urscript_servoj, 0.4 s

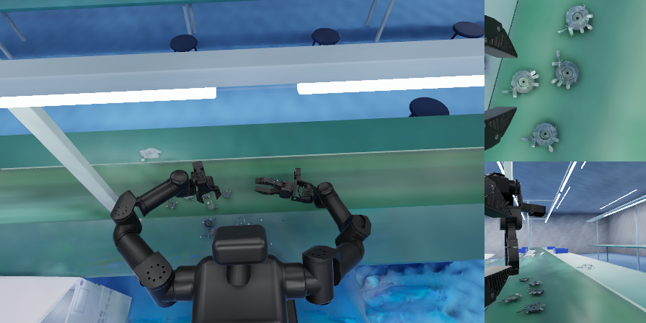R joints -40 -46 48 -66 -128 58 28, 498 -85 164, 24 97 0, -3 1 -100, 65. L joints -78 46 -88 -94 162 24 80, 472 156 83, 0 0 -100, 26 -97 0, 65. Camera -160 -26 1324, 57 0 -82, -3 -100 -3
servoj([-0.6967, -0.8097, 0.8436, -1.1487, -2.2364, 1.0198, 0.4842]) # right
rq_move(102) # right
servoj([-1.3693, 0.7964, -1.5288, -1.6377, 2.8294, 0.4211, 1.3980]) # left
rq_move(101) # left

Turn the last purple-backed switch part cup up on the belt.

halt
